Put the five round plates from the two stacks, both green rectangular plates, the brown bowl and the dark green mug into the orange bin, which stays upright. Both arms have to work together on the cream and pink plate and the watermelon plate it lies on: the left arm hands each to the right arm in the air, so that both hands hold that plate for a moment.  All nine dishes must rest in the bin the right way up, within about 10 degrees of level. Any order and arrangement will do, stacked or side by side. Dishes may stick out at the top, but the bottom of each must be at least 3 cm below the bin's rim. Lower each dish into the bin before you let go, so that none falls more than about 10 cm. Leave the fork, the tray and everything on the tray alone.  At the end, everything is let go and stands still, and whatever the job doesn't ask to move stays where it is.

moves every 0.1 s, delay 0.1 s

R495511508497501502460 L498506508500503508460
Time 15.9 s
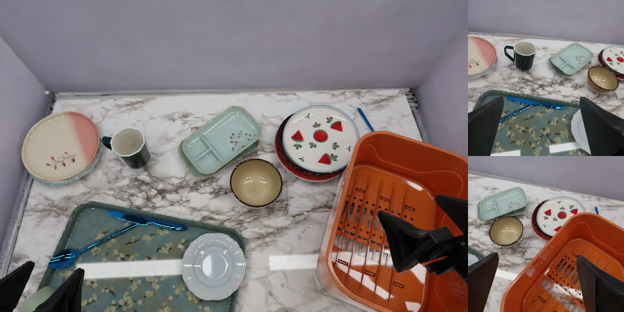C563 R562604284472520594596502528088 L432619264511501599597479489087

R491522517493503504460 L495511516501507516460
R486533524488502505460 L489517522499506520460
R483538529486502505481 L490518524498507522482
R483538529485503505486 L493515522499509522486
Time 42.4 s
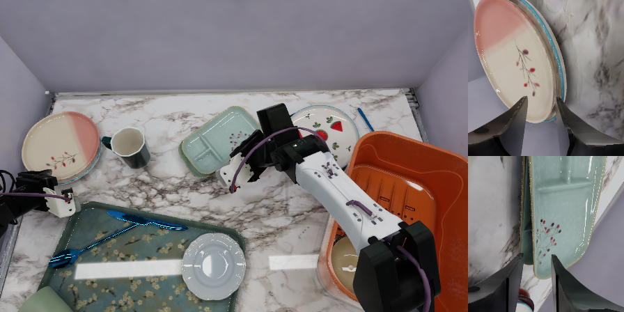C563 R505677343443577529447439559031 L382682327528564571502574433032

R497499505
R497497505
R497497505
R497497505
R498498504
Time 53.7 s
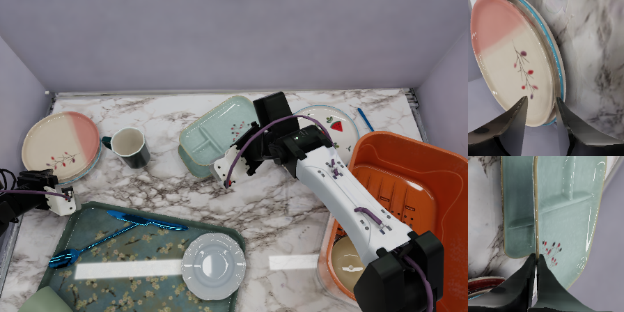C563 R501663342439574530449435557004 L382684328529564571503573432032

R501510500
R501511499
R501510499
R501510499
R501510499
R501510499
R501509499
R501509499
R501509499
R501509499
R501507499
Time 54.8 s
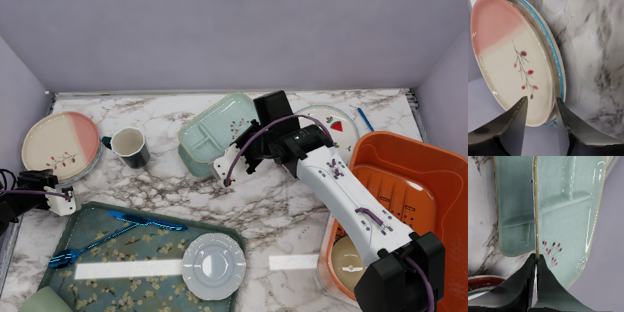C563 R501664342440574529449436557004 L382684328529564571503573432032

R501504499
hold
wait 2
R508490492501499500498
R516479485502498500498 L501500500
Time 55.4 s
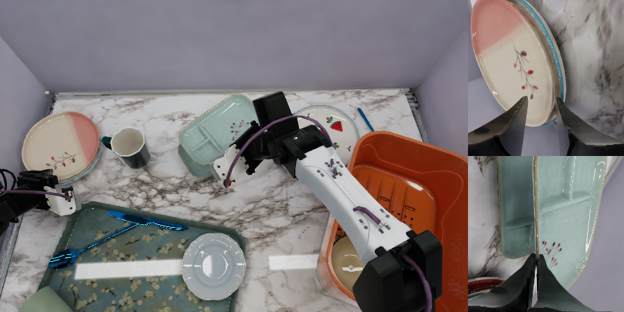C563 R501666342440575529449436557004 L382684328529564571503573432032

R518475482502498501498
R524457480505498503498 L501500501
R525442480508498505498 L500501501
R528438477509497506498 L500502502
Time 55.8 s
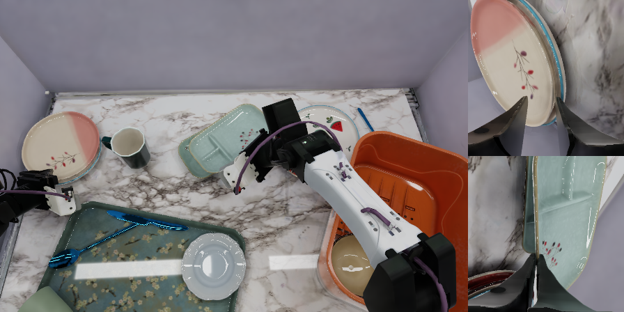C563 R509666337443577527447440559004 L382684328529564571503573432032

R518449482508497506498 L499502502
R519459480505498505498 L499502502
R521468477502500504498 L499503503
R527472471500501504498 L499503503
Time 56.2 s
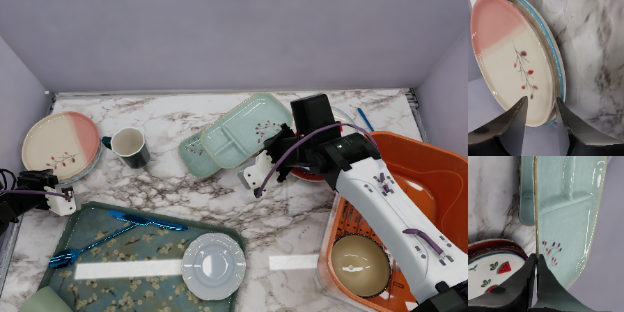C563 R517655333441574532449435556004 L382684328529564571503573432032

R522473476501501504498 L499503503
R525468477501503504498 L498503504
R525467477501504505498 L499503505
R530470472499505504498 L499504505
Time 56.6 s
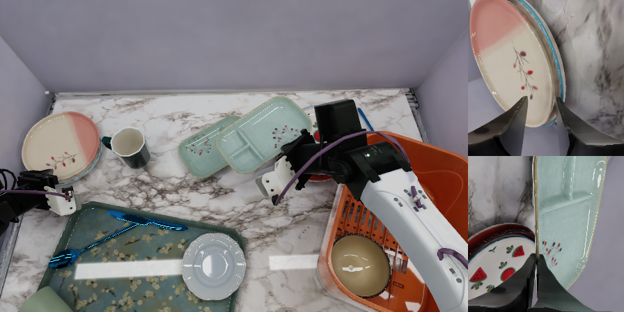C563 R527650328442574535452435559004 L382684328529565571504573432032

R524476475498505504498 L499503503
R526477475497506504498 L500502503
R526478474496507504498 L500502502
R531481470494509504498 L500501503
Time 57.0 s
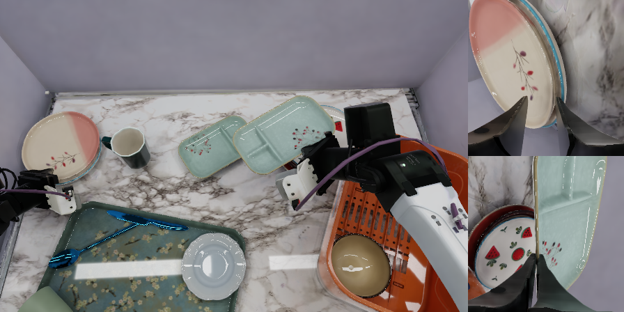C563 R536645324445574538456435562004 L382685329529564571503573432032

R525483473495508504498 L500501503
R526482473495508504498 L500501503501499500500
R526483472494509504498 L500500504502499501500
R533484470492511504498 L500499505
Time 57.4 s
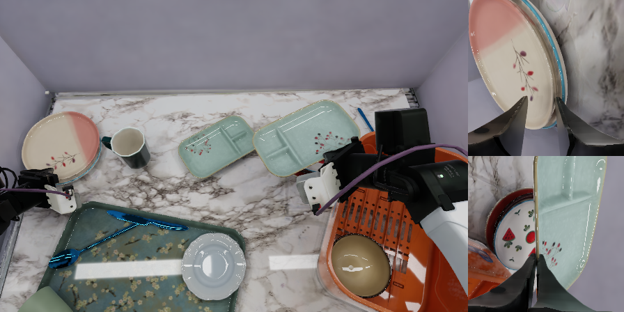C563 R546640318448575541462436567004 L382685329529564571504574433032

R526488474493509504498 L500500504
R526487473493509504498 L500500505503500501500
R526487472492509503498 L499499505503500501500
R532486470491511503498 L499498506504500502500
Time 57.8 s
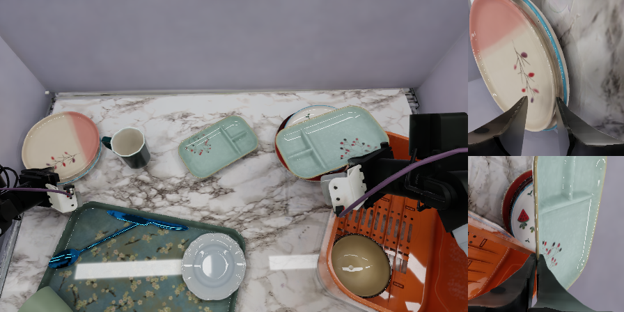C563 R557638313452577543470440574004 L382686330528563572505574433032

R524486474493509503498 L499497505504500502500
R525481475494509503498 L500497506504500502500
R525478475495509503498 L500497507505500502500
R532476473494511503498 L500498508506501502500
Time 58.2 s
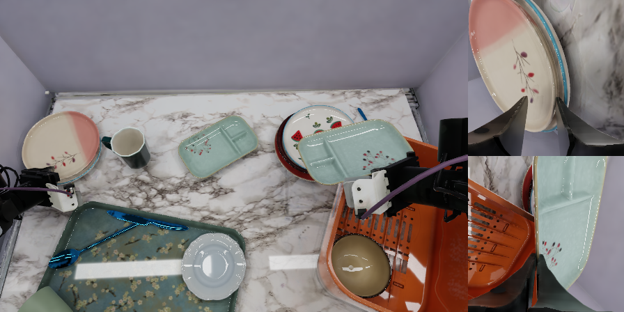C563 R567637308456580541478446581004 L381686331528563573506574433032

R524479477496508503498 L500498507505501502500
R524481476495508502498 L501498507505501502500
R523483475495506502498 L502498506505501502500
R529482473494507502498 L502498506505501502500
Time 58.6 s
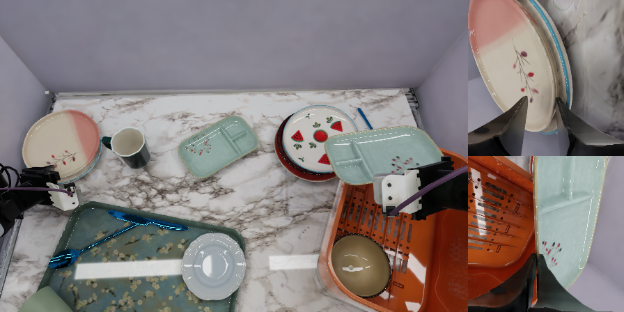C563 R577633304461582542487450585004 L381686332528562574506576435032

R537485475495509501498 L502499505504501502500
R538490478496509501498 L503499503503502502500
R532497481496507501498 L503499502503502502500
R523514485496506502498 L503499501503502502500
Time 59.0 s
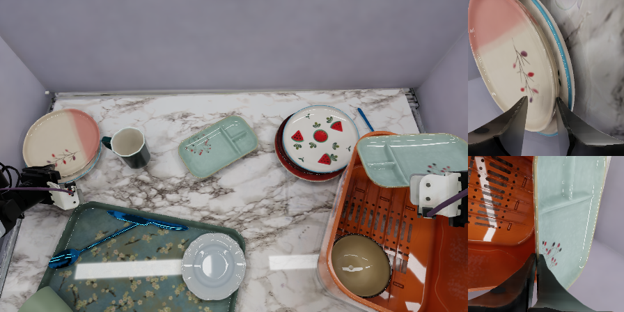C563 R592629299468583545498451587004 L381687333527561574506576436032

R515527489497505502498 L503499502503502502500
R508532492497504502498 L503499501503502502500
R500537493497502502498 L503499501503502502500
R498533497 L503498501503502502500
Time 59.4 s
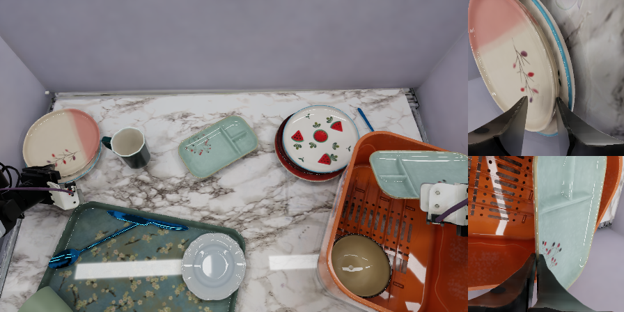C563 R597640295468585541503458590004 L381687333527561575506577436032

R496530498502500500498 L503499501
R495532497500500501498 L503499501
R495529498500500501498 L503499500
R495526499500500501498 L502498500
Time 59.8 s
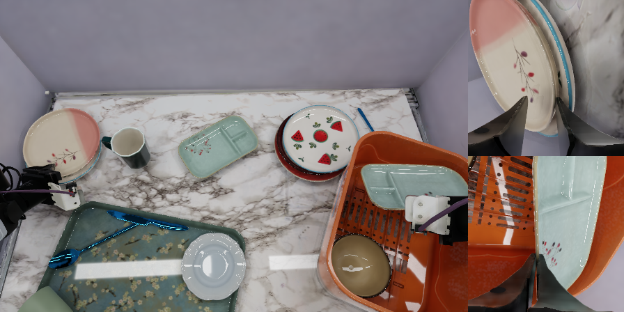C563 R596651294468586540504459591004 L381687333527560576504578437032

R495522497499500501498 L502498500
R495517497 L502498500
R495513497 L502499500
R495513496499501502498 L502499500
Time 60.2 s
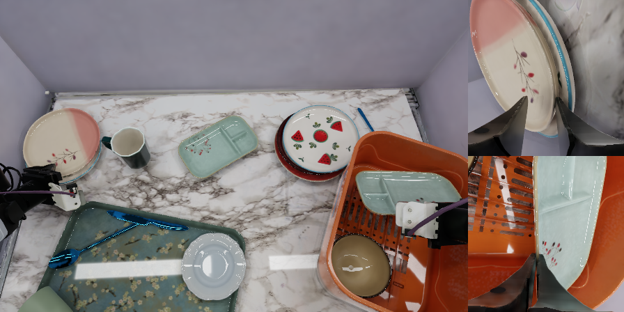C563 R596658294468586539504460591004 L381687333527559576503578437032

R494510494498501502498
R494508494498501502498
R493509493497500502498
R493510492496501502498
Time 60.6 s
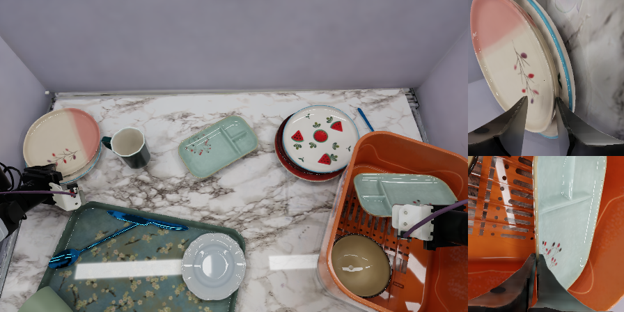C563 R596661294468586539504460591004 L381687333527559576503578438032

R493511492496501503498
R493509492496501502498
R493507493497501502498
R494505494497501502498
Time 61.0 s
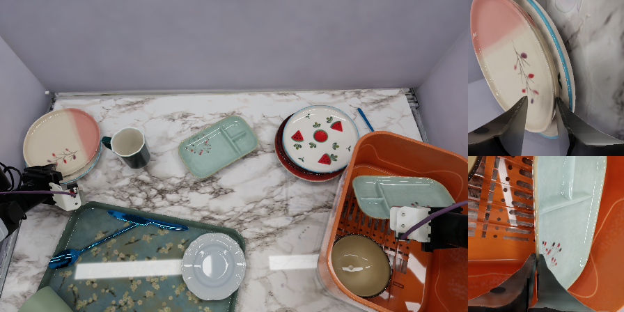C563 R596663293468586538504461592004 L381687333527559576503578438032

R493504494497500503498
R493503494497500503498
R493503494497500503498
R493503494497500503498
R493503494497500502498
R494503494497500502498
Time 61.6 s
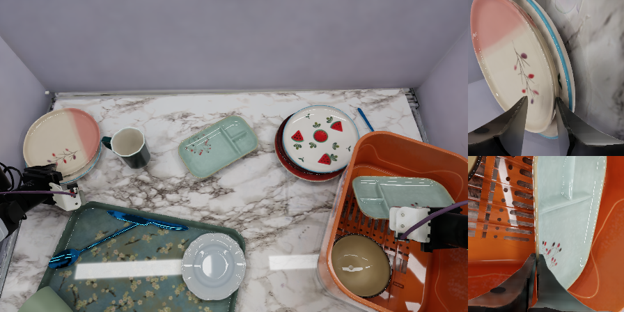C563 R596663293468587538504461592004 L382687333528559576503578438032

R495502495
R497500497
hold
hold
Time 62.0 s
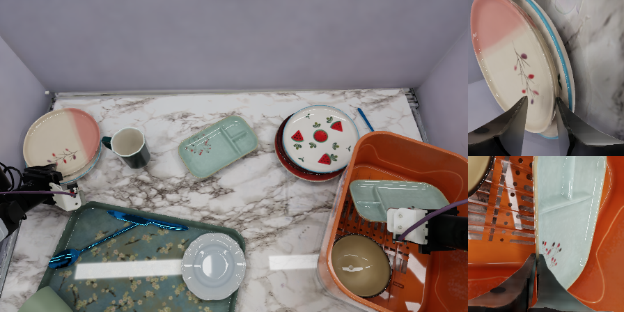C563 R595664292466587536505464593004 L382687333528559575503578437032

hold
hold
R502504506506500500498 L499499501
R504510512511500499498 L500499501501502500500
R505517511512500500498 L500499502
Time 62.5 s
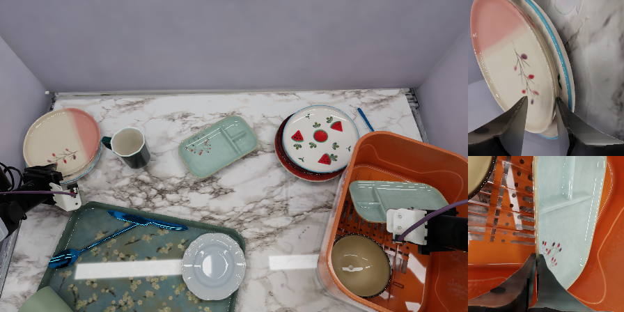C563 R594666291466587536505463593004 L382687333528559575503578437032

R507518512513500500498 L499499503502503501500
R508516512512500499498 L498500503502503501500
R509514511511500499498 L498500504503503501500
R508513507509500498509 L497501504503503501500
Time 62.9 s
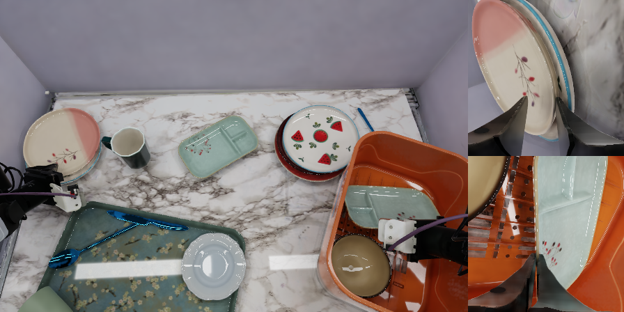C563 R593674291465584541506458590004 L383687333530559575501578438032

R507517501506500498500 L496501505503502500500
R506521494503500498500 L495501505
R506523490501500499500 L494502505
R506519491499501499500 L493504504502500501493
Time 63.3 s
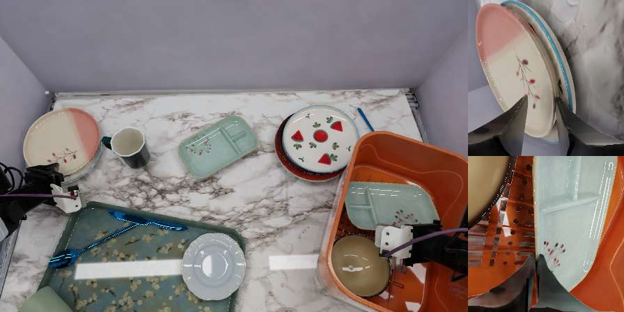C563 R594678291465581546505452588005 L384686333532558575500579439032

R505516491497501500500 L492506503502500501493
R504513491496501500514 L493508502502500501484
R503512490495501500513 L493509500502500501488
R503508487494501501511 L494510500502499501484
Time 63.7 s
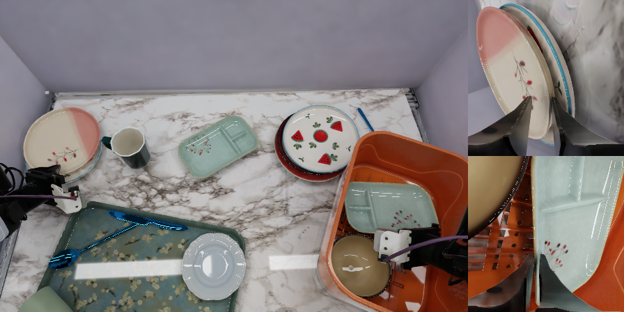C563 R593679290464581546505452588018 L384687333533558575500579439015

R502502485494501501500 L493512498501499501491
R501495479493502501500 L493512497500499501489
R501488476492502502500 L492510498500499501493
R497477479492502502500 L493510498500498501494
